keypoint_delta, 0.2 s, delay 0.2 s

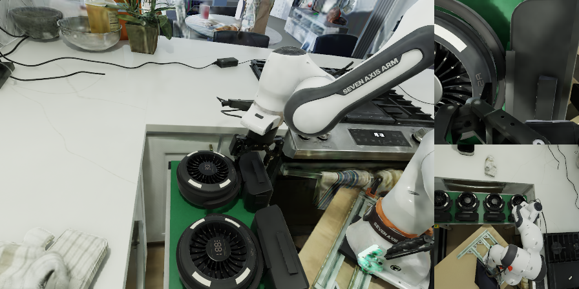R 178 488 517, -1 100 1, 99 1 14, 89. Camera 486, 10 63 77, 99 -15 0

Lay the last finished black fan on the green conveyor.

R508421497499502499508500499
